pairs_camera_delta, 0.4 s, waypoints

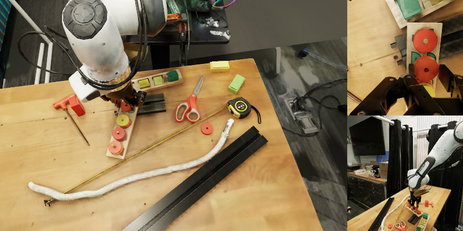R -140 -31 656, -2 35 94, 98 19 -5, 35. Camera 642, 1 -45 -89

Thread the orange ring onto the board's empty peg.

position x=+0 y=+4 z=+4 rotation rx=+0.0 ry=-0.2 rz=+0.4 grip=-35
